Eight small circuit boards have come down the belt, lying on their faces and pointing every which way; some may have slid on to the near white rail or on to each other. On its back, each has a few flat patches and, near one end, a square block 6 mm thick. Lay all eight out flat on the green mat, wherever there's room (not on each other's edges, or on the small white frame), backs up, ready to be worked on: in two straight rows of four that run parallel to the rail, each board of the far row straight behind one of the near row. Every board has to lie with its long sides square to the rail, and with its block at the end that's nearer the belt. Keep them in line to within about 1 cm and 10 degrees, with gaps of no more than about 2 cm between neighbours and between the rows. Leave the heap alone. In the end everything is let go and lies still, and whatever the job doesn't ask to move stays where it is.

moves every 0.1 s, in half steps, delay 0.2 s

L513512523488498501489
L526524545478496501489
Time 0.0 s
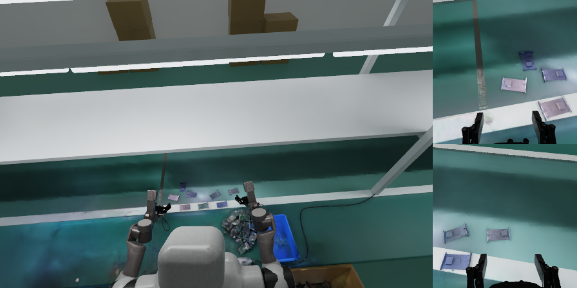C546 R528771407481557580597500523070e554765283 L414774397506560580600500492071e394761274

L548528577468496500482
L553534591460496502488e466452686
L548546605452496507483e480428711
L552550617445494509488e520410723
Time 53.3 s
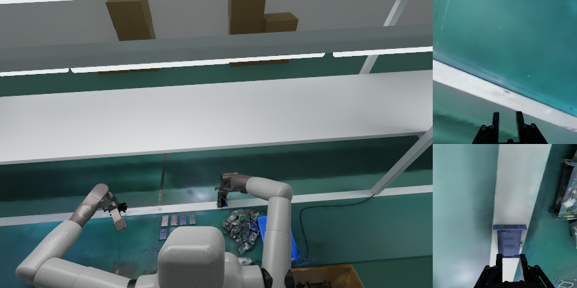C546 R493797405478597496518500402024e553688358 L359776384490598515417500444024e353687297

R500508498500500502476
R500506500500500500476
R500504498500500500486
R502504498500500500486
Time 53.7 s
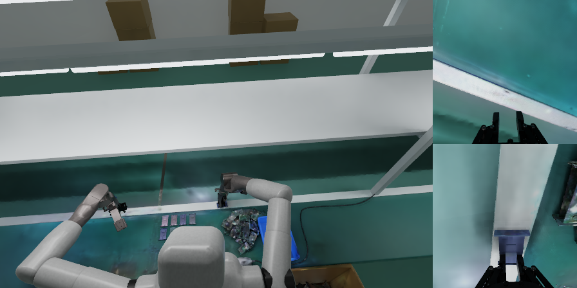C546 R493798405477597496518500402015e553690359 L359776384490598515417500444024e353687297

R502504498500500498486
R500494498
R502482498
R502460500
R502444504
R498460506
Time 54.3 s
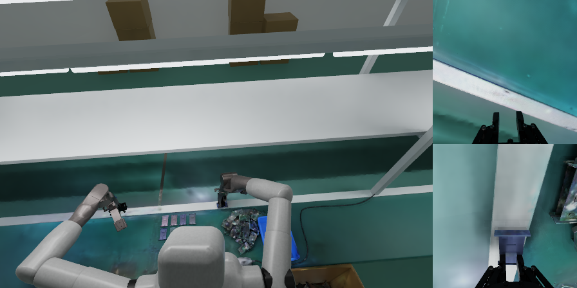C546 R493795404479598495519499402015e554689358 L359776384490598515417500444024e353687297

R498482506
hold
hold
R485498487500518500490
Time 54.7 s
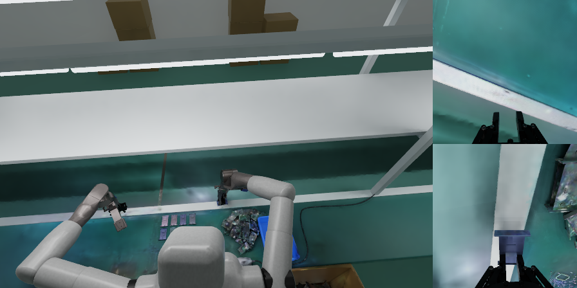C546 R493791405478598496519500402015e555686358 L359776384490598515417500444024e353687297

R469498474500538500490
R450498457500554502490
R441500447500564502490
R434504434498570502490
R430506432498572504490
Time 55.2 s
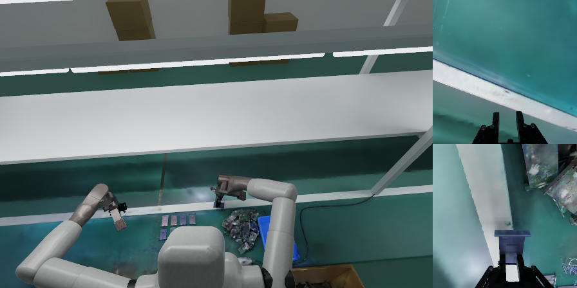C546 R485790399479598506479501402015e558690357 L359776384490598515417500444024e353687297

R430508428496580504490
R426508420496590500490
R425508412494604498490e431518514
R426510398490614493490e407510517
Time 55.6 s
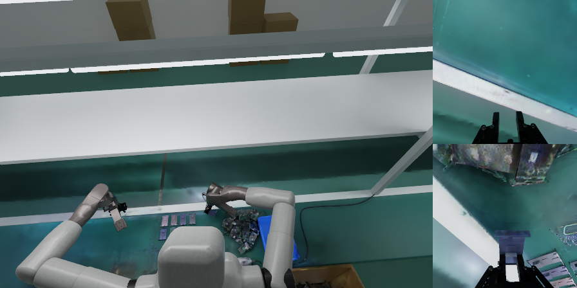C546 R473791392478596515443500418015e557701357 L359776384490598515417500444024e353687297

R442518393489614487490e393512516
R452522393487604485490e389516510
R459528412491576489490e402516503
R459530444496550496490
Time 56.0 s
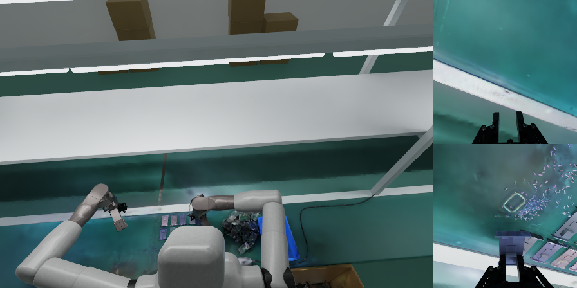C546 R460792378491597523404498471015e545704359 L359776384490598515417500444024e353687297

R481534479500524498490
R493536490500508498490e472498498
R500526498e480484501
R500510504
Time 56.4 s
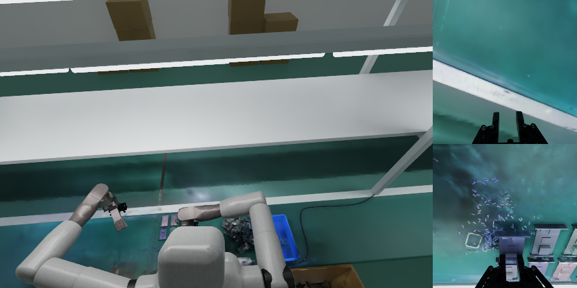C546 R455799370498598522400499493015e533707359 L359776384490598515417500444024e353687297

R500502506500500500514
R500500504500500500510
R500498502500500500508e496482502
Re496482502
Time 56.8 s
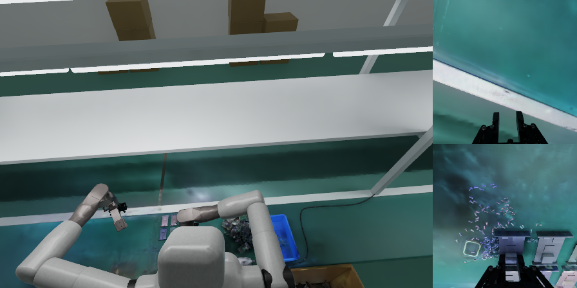C546 R455800370498598522400500493024e531705359 L359776384490598515417500444024e353687297

R502498504
hold
hold
hold
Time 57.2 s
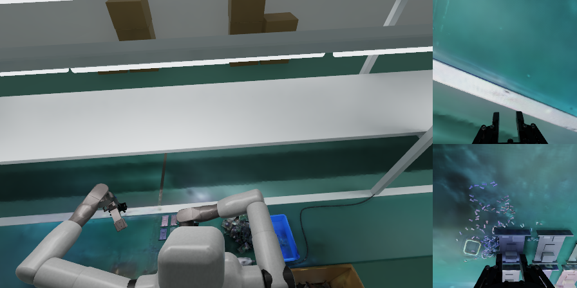C546 R455800371498597522400500493025e531703359 L359776384490598515417500444024e353687297

R502466502
R504432504
R532414538
R560418565498498502500e564420504
R587436589498502500500e574420498
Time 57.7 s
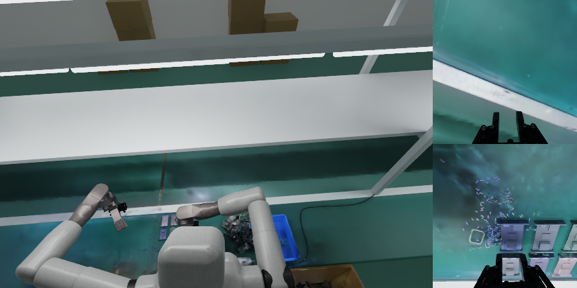C546 R457790372498598521400500492025e535697360 L359776384490598515417500444024e353687297

R595450599500502498500
R595464591498502498500
R589468587496504500500
R570474570e539466488
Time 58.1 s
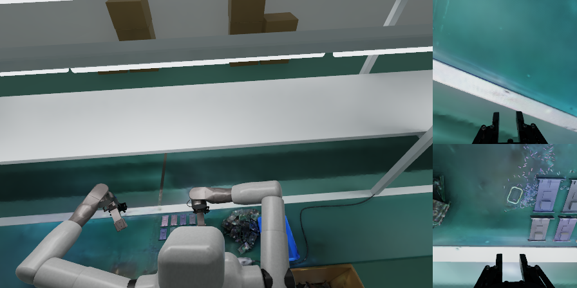C546 R474780389499598519400500492025e547686359 L359776384490598515417500444024e353687297

R555480557e523466491
R530486530
R513494513
hold
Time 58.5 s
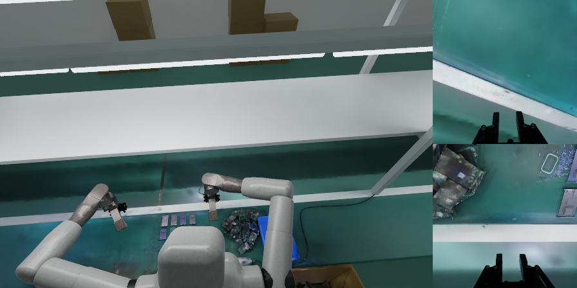C546 R486776400499598518400500494025e554682357 L359776384490598515417500444024e353687297

hold
hold
hold
hold
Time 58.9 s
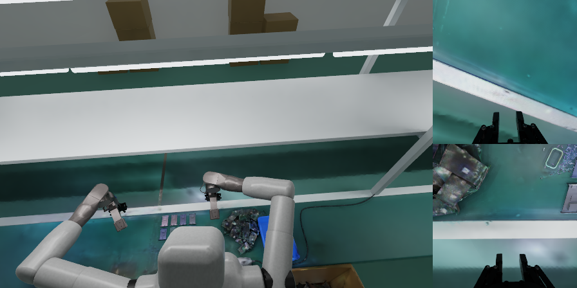C546 R486776400499598518400500494025e554681357 L359776384490598515417500444024e353687297

hold
hold
hold
hold
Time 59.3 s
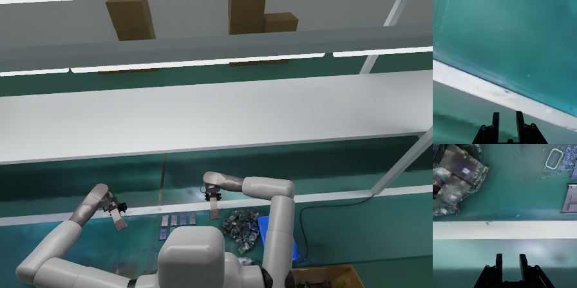C546 R486776400499598517400500494025e554681357 L359776384490598515417500444024e353687297

hold
hold
hold
hold
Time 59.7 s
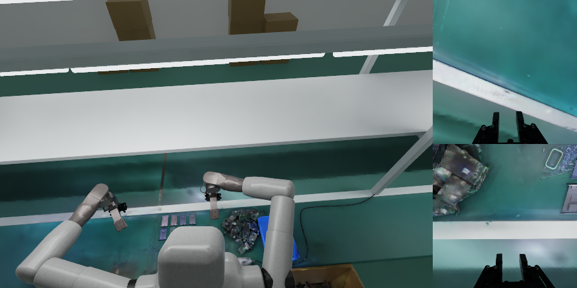C546 R486776400499598517400500494025e554681357 L359776384490598515417500444024e353687297

done
